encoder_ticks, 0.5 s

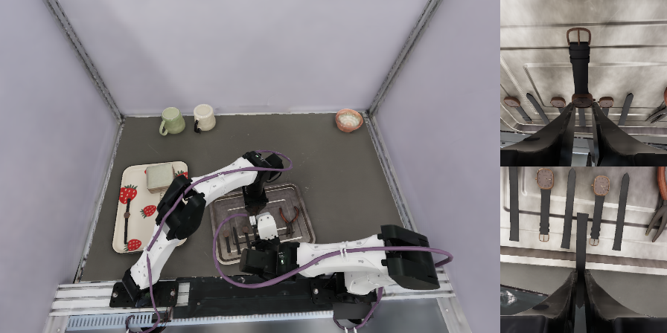R joints 81 80 42 -36 38 59, 113 -71 63, 63 13 -77, 27 -96 6, 9. L joints -50 132 112 -71 -3 -59, 259 -34 49, 2 4 -100, 15 -99 -4, 18. Camera -105 -2 918, 53 -2 -85, -2 -100 1
2968,2960,2526,1641,2484,2723,9,1474,3551,3320,1245,2019,1382,18

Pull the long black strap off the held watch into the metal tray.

3007,2958,2512,1640,2548,2813,0,1476,3539,3247,1327,2046,1366,0
